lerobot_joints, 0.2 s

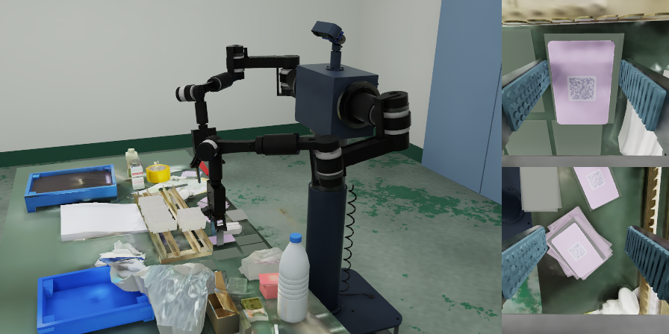R joints -2 66 -68 99 80 -47, 464 -134 131, -2 22 -97, 100 0 -2, 70. L joints 9 87 -39 96 -83 144, 518 151 24, 0 0 -100, -1 -100 0, 62. Camera 954 1670 866, -33 -88 -34, -94 35 0
{"right_j1.pos": -1.9, "right_j2.pos": 65.6, "right_j3.pos": -68.2, "right_j4.pos": 98.9, "right_j5.pos": 80.4, "right_j6.pos": -47.4, "right_grip.pos": 83, "left_j1.pos": 9.4, "left_j2.pos": 87.4, "left_j3.pos": -38.7, "left_j4.pos": 95.5, "left_j5.pos": -82.6, "left_j6.pos": 143.6, "left_grip.pos": 73}

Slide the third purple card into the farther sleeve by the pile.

{"right_j1.pos": -1.9, "right_j2.pos": 65.6, "right_j3.pos": -68.2, "right_j4.pos": 98.9, "right_j5.pos": 80.4, "right_j6.pos": -47.4, "right_grip.pos": 85, "left_j1.pos": 10.5, "left_j2.pos": 88.4, "left_j3.pos": -37.1, "left_j4.pos": 96.2, "left_j5.pos": -81.7, "left_j6.pos": 144.5, "left_grip.pos": 68}
